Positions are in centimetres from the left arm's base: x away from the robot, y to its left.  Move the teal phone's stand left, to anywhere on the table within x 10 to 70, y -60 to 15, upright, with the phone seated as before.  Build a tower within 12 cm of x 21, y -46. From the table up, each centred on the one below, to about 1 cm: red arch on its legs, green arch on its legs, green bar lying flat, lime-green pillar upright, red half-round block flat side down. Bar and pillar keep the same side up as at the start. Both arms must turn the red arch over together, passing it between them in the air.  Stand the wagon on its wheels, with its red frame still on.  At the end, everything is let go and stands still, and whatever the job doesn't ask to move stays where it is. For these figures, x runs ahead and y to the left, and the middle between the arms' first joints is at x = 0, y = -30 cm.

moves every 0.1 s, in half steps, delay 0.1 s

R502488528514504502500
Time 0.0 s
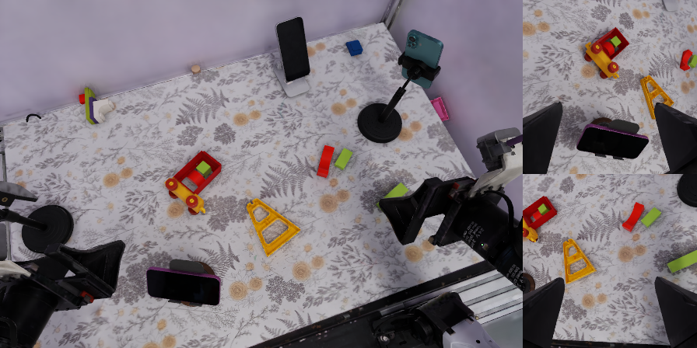C570 R556623289463550578593528526089 L438628271513543589591460506088

R502474558527510507500
R502470564531510508500
R513478578536516505491
R525486586539518504491
R534498595540524500493
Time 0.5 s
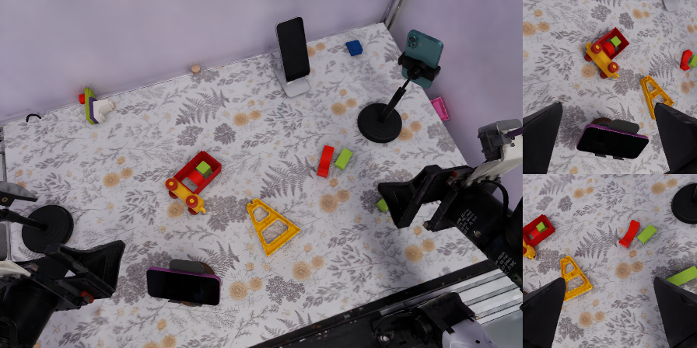C570 R557625298467542585593527523081 L438628271513543589591460506088

R532490578534520500500
R527490574536522499494
R528498574539526498495
R535518579537532495500
R539526580536536493495
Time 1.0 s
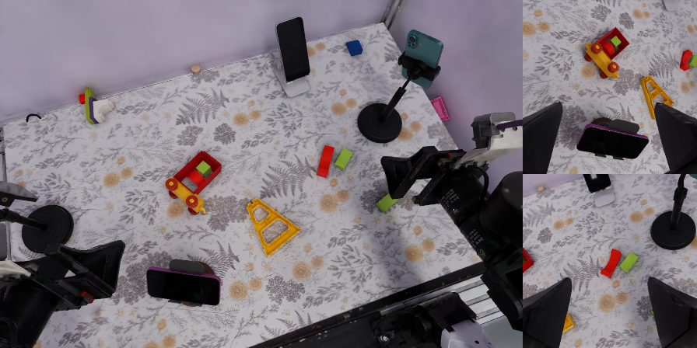C570 R562633310479532592596523514075 L438628271513543589591460506088

R538516584539538491495
R535508579540538492500
R534508576540540492494
R533508574543540491494
R532502569543538491500
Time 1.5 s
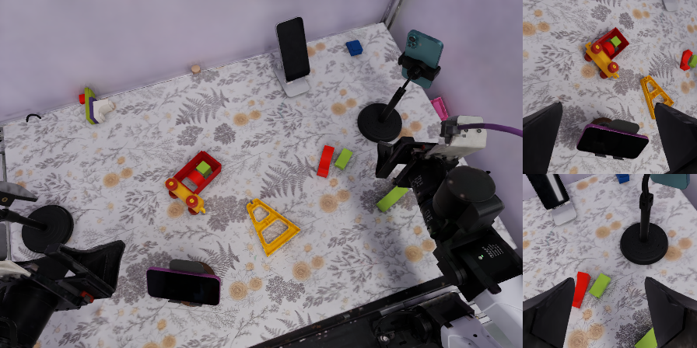C570 R567648323500524597599513497066 L438628271513543589591460506088

R532502569545538491494
R532500569545538491495
R529496566547538492500
R525498565544536493495
R520492561546532496495
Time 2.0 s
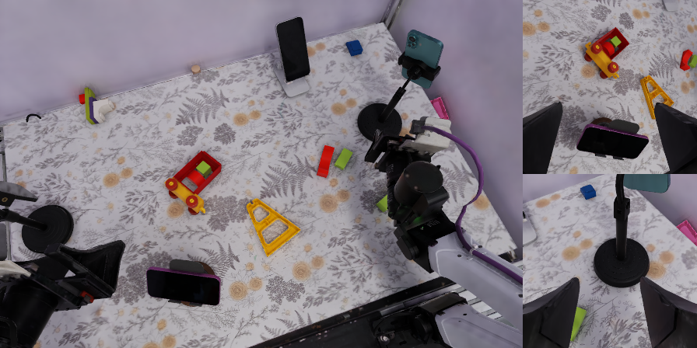C570 R571662336520512597598503479060 L438628271513543589591460506088

R518486556543528497500
R513476550542524499500
R506448540539518502500
R506446533530514504500
R508456526520508504500
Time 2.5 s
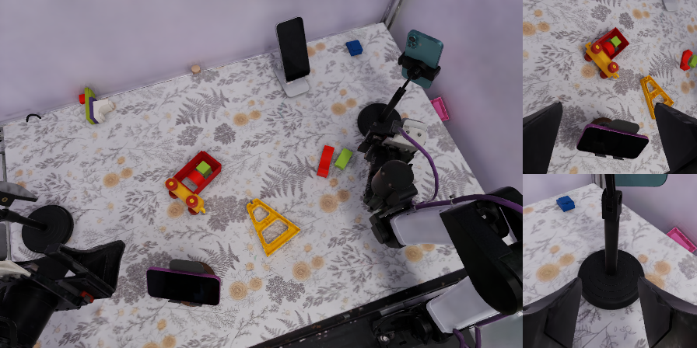C570 R573668344532500595595501468056 L438628271513543589591460506088

R507478523510506501500
R508496521503504499500
R508502520499504497500
R510500520
R510500520498504499500
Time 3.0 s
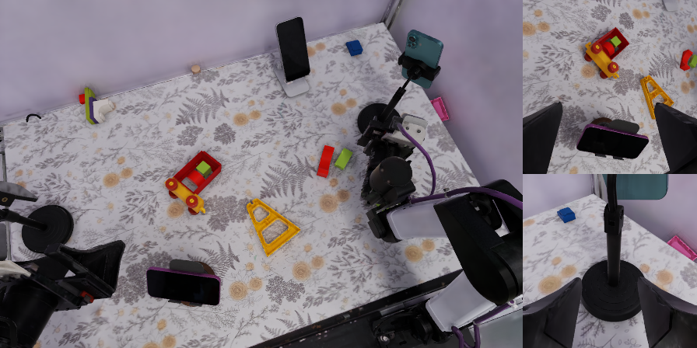C570 R573667347533498594594502467056 L438628271513543589591460506088

R508508520496504499500
R509506518494502498500
R508504515
R506502513
R503496511
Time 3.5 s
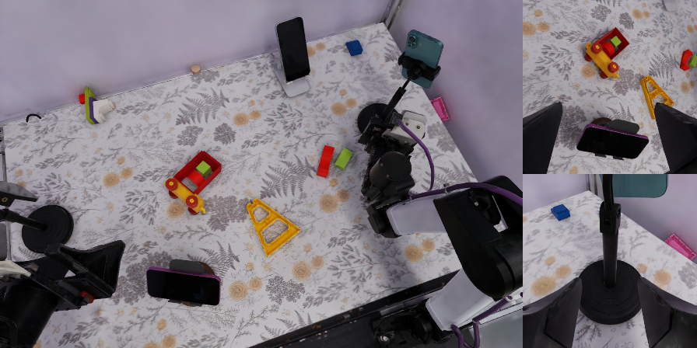C570 R575669348534501594594499466056 L438628271513543589591460506088

R501494511
R501494511
R501494511
R501494509
R502496507
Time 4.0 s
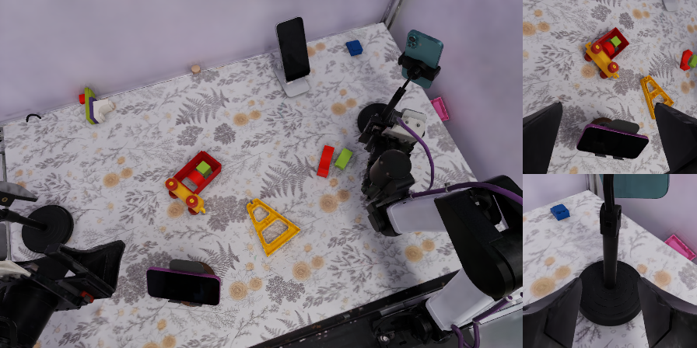C570 R575669349534501594594500466056 L438628271513543589591460506088

hold
hold
hold
hold
hold
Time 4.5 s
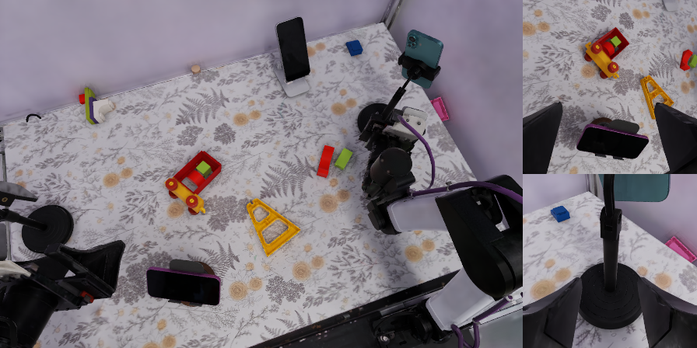C570 R575669350534501594594499466056 L438628271513543589591460506088

R505500516503500499500
R512498535504498499500
R519500557
R525498567
R519496559504498499500
R512500546
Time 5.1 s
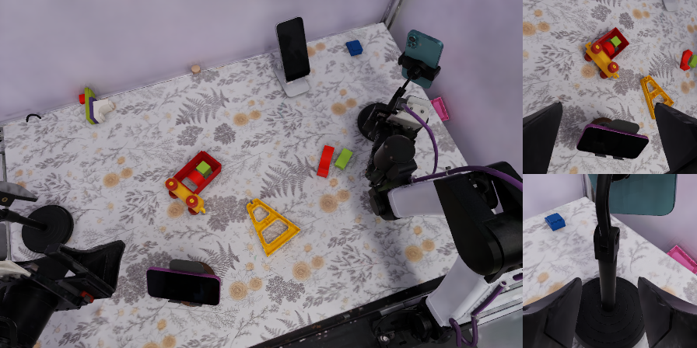C570 R579669359535499594594501465056 L438628271513543589591460506088

R503502524
R499502510
hold
hold
hold
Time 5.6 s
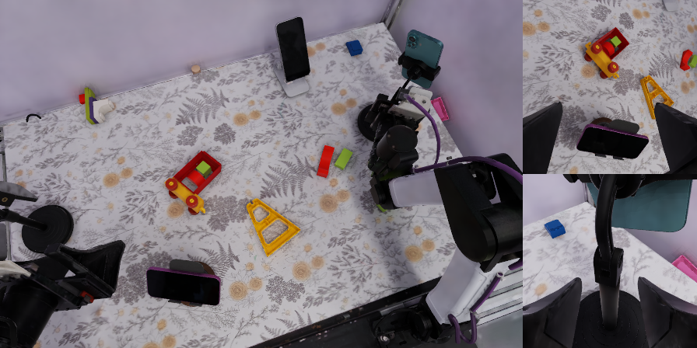C570 R580670362534499594594501466056 L438628271513543589591460506088

hold
R500498500500500500460
R500498500500500500460
R500498500500500500460
R500498500500500500481
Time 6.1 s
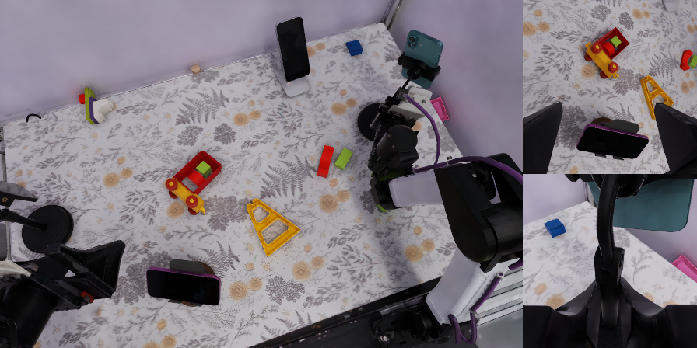C570 R580670362534500594594500466017 L438628271513543589591460506088

R500498500500500500483
R500498500500500500483
R500498500500500500483
R498472506502500501490
R496444511506500502490
R496424507504500501490
R496404499504500501490
R469396498508496502490
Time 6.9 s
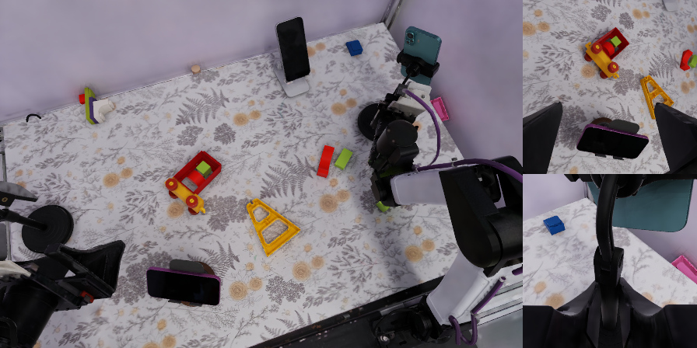C570 R579669362533505594594496467017 L438628271513543589591460506088

R440388504515490505490
R440390510525490508490
R417390515530486512490
R408390517536486514490
R412390518537488516490
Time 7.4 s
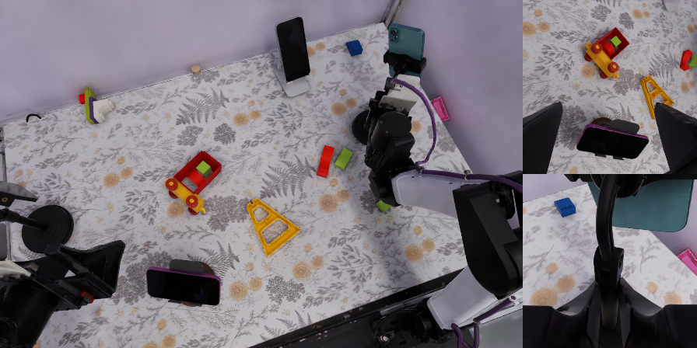C570 R571668361527514595596490474017 L438628271513543589591460506088

R402388517536486518490
R400388518538488521490
R412388520539492523490
R406392518538492525490
R405398515538494525490
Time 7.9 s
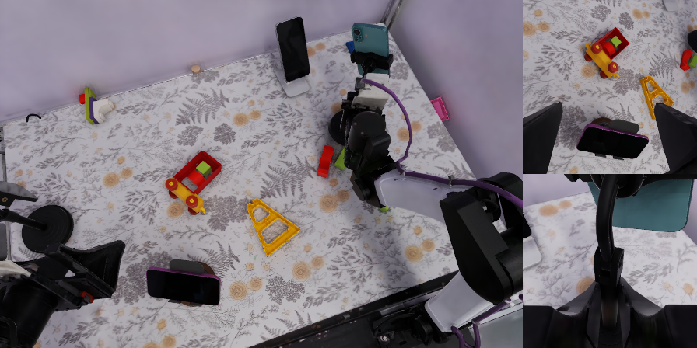C570 R554666361515514598599491486017 L438628271513543589591460506088

R417404515536498526490
R412406512534498526490
R408404510533500528490
R417402511533502529490
R409402508533500529490
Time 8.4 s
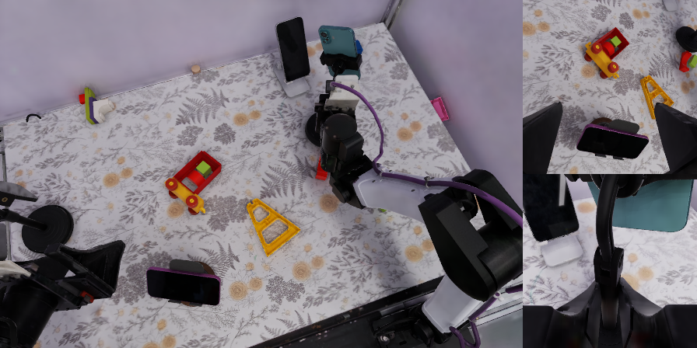C570 R538667360508515599599491494017 L438628271513543589591460506088

R405404507532498531490
R413406508532500531490
R406408510531498529490
R403410513531498527490
R413408516532498525490
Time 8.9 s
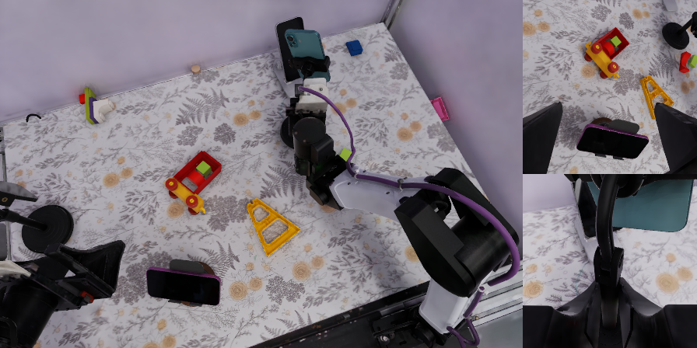C570 R523668359500515599600492501017 L438628271513543589591460506088

R415408517534498526490
R424412513532496523490
R430412515532498523490
R435414513531498521490
R444414509529498522490
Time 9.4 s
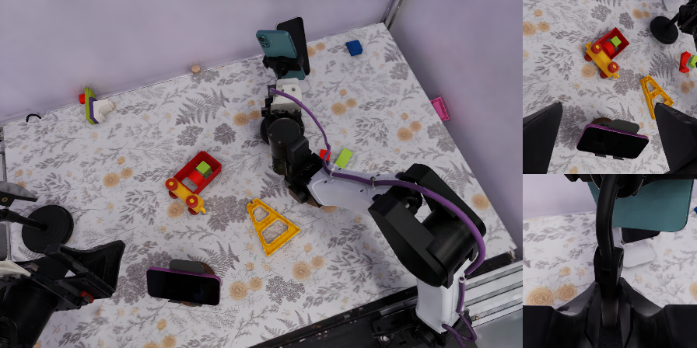C570 R511669361496512599600492505017 L438628271513543589591460506088

R456424507529498522490
R467430506527500521490
R470434507526500523490
R471440505524500523490
R472444503523500520490
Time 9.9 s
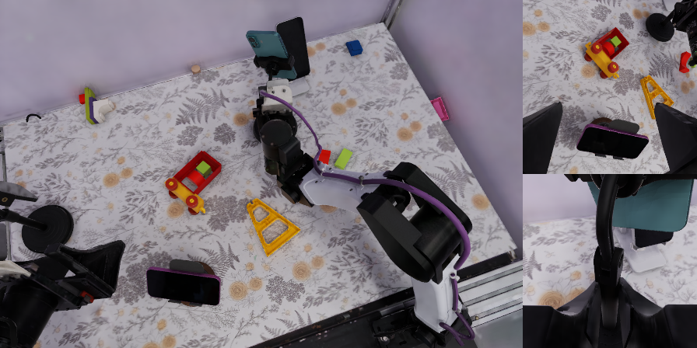C570 R508669362494510599600492506017 L438628271513543589591460506088

R472450503521500519490
R472452502522500518490
R474450502520500517490
R477450501518500516490
R477450499518500516490
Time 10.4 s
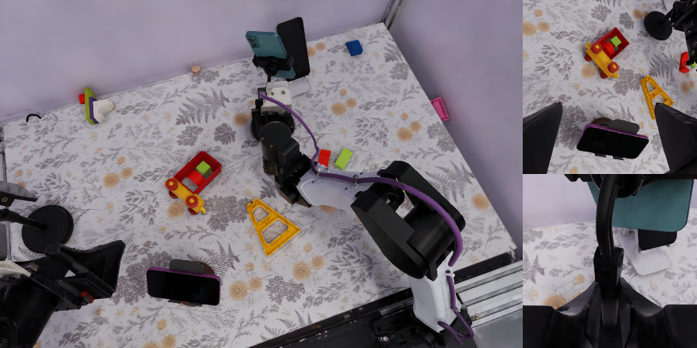C570 R507669362494507600600494506017 L438628271513543589591460506088

R479450500518500516490
R479450500518500516490
R479450500516498516490
R483450501516498516490
R489450503515500513490
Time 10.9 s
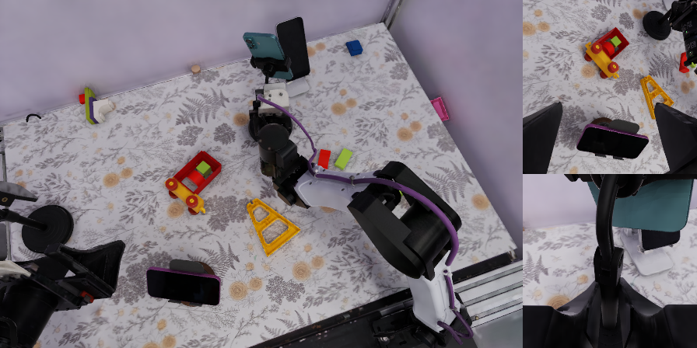C570 R505669361493506600600494507017 L438628271513543589591460506088

R496450507515500513490
R499452510515502513490
R501454509513502513490
R501462509511502512490
R504472506508502509490
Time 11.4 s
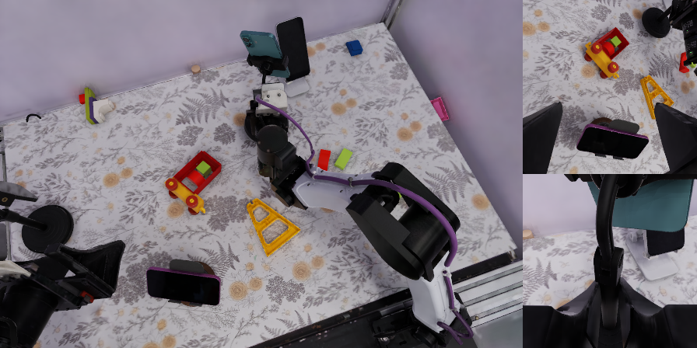C570 R503665362493502600600498507017 L438628271513543589591460506088

R505484504503502505490
R504490501
R503494499
R503494499
R503494499
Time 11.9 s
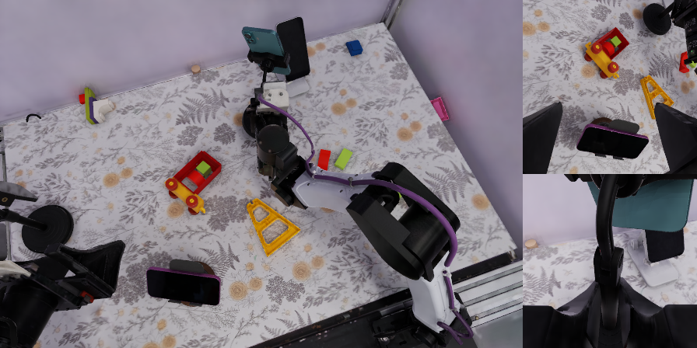C570 R503664362493500600600500507017 L438628271513543589591460506088

R501496498
R500510500
R500522500502500501490
R500536500
R500548500500500500490
R501550498
R501554498495500496490
R503550497496500494490
R503544497495500496490
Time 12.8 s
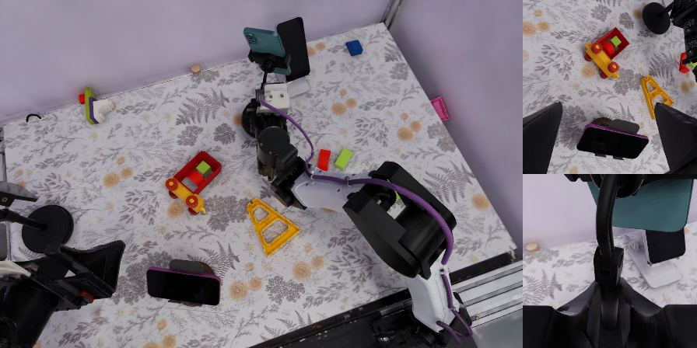C570 R503664362494498600600501506017 L438628271513543589591460506088

R501544496495498496490
R501544496495498496490
R501542496495498496490
R501536496495498496490
R501524496497498497539
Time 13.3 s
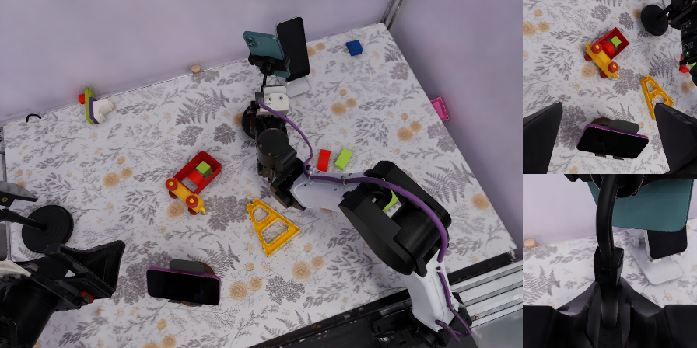C570 R503668362494499600600500506017 L438628271513543589591460506088

R501510496498498499539
R501504498500500500536
R504530495489500490500
R506544496484500484500
R506546496482500484500
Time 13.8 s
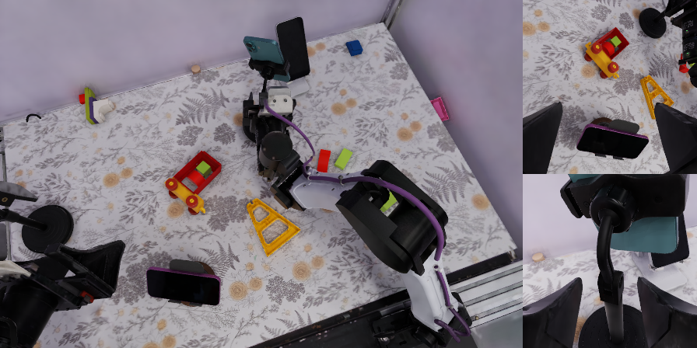C570 R503664362494492599600507507055 L438628271513543589591460506088

R506546496483500482500
R506540475484500484500
R508532456486500485500
R515522429485502489500
R516506413488504492500
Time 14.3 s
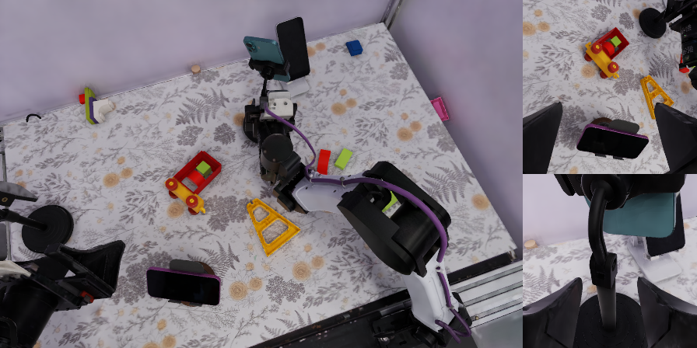C570 R505668359494498600600502506055 L438628271513543589591460506088

R509500425489504494500
R529518438483510494500
R551544451475516494500
R574570446465520491500
R565566454468518490500
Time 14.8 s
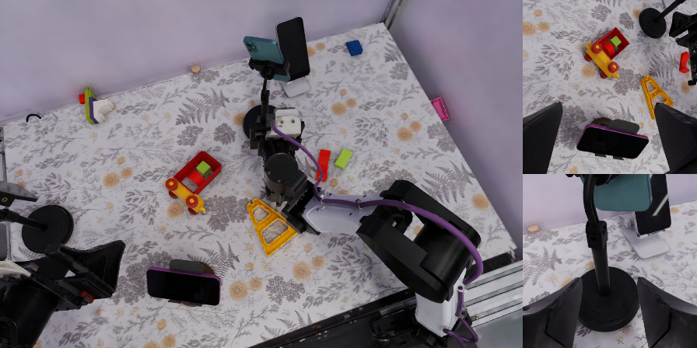C570 R510667346497505600600504503055 L438628271513543589591460506088

R568560453467520491500
R572556447466520493500
R585560439463522492500
R574554448467520491500
R577550449465524491500
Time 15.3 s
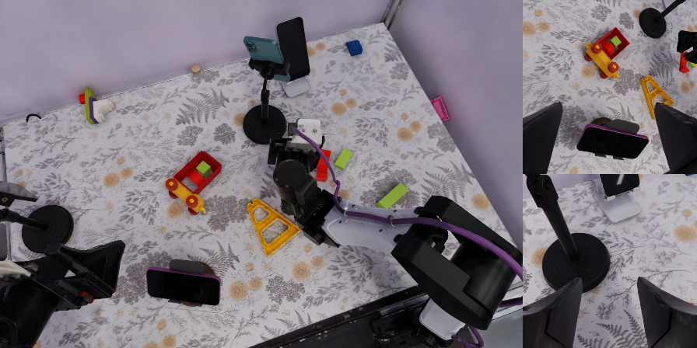C570 R520672338504520598600506494055 L438628271513543589591460506088

R582552447464524488500
R594552442462526488500
R585546452467524485500
R582542459466528487500
R577542464466528489500
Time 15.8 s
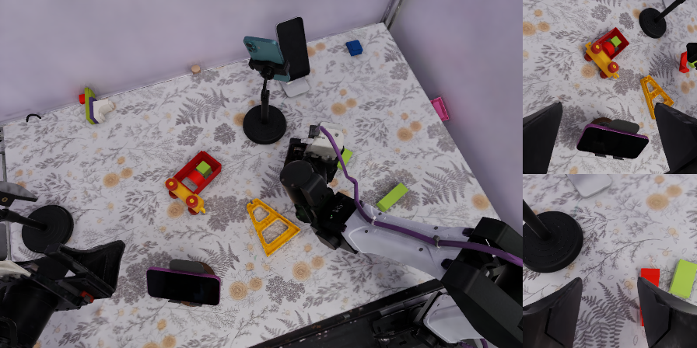C570 R528673332511533594599507485055 L438628271513543589591460506088

R574534467468528490500
R564516477473526493500
R545510483481518494500
R532518487486512491500
R522526490489506490500
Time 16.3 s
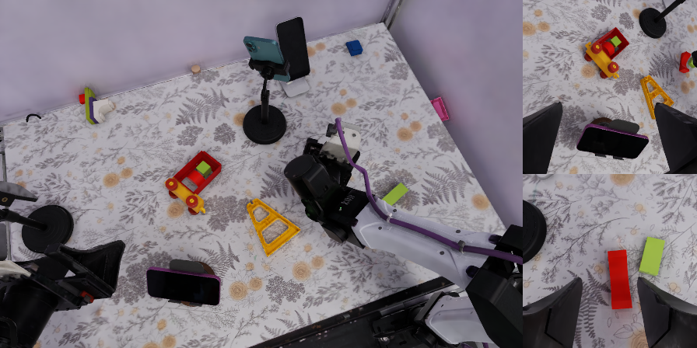C570 R537676328523545586596505472055 L438628271513543589591460506088

R516530495491504489500
R516534497491502489500
R513540498493502489500
R513542498493502489500
R516542497491502489500
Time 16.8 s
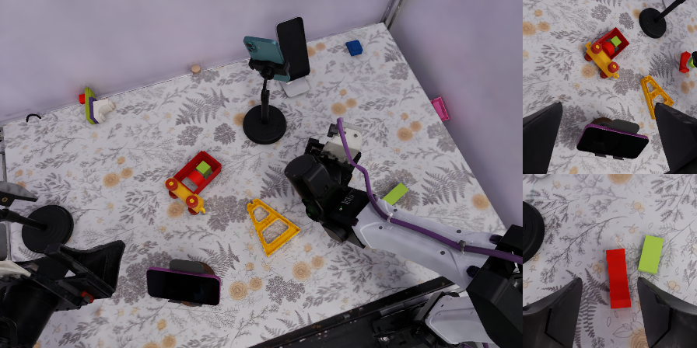C570 R537677328522545587596507472055 L438628271513543589591460506088

R519540494490502486500
R519536494490502486500
R519536494490502486500
R520536492490502486500
R519532494492502487500
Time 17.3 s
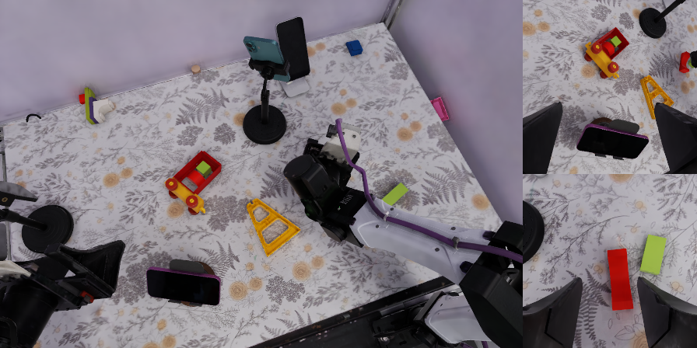C570 R537679328523546586596505471055 L438628271513543589591460506088

R515520492493500489500
R510508495496500492500
R508502496497500495500
R506502496
R505500497
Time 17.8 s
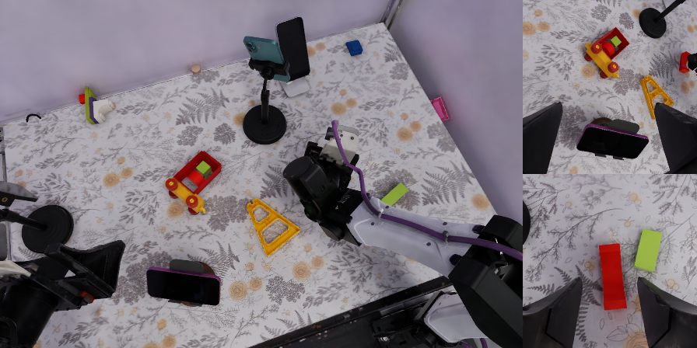C570 R538682327525547585596502471055 L438628271513543589591460506088

R505500497
hold
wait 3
R499496502
R491496501507492504500
R481494500512482508500
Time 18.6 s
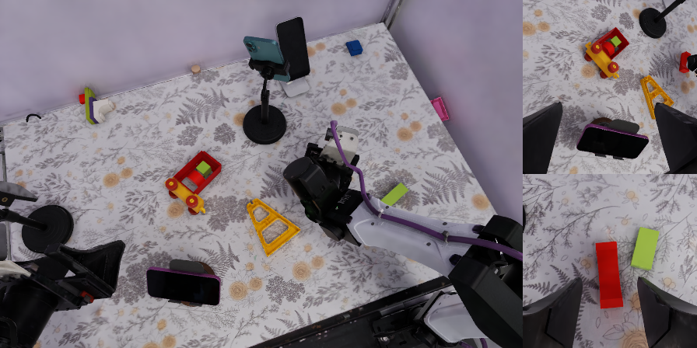C570 R539682327525548584596500472055 L438628271513543589591460506088

R482518496512482508500
R475532500511482512500
R472536503507486511500
R475546500500488506500
R477534499499492504500
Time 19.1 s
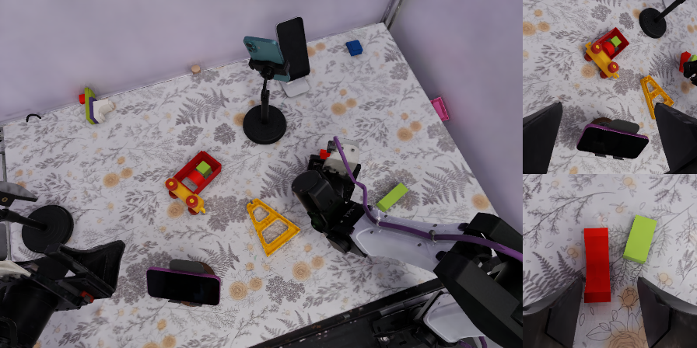C570 R542691324522546586597497477055 L438628271513543589591460506088

R476514503500492506500
R473500504503492509500
R475496507503494509500
R473498504501494509500
R476498503501494509500
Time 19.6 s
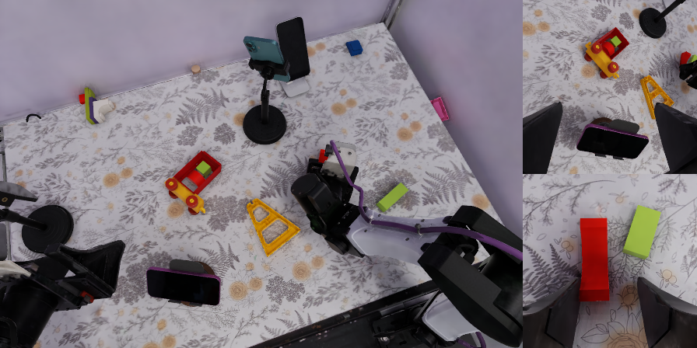C570 R542693324522547586597496478055 L438628271513543589591460506088

R478498503501494509500
R482498505502496507500
R486498504501496504460
R493500502499498502460
R494498500500500500460
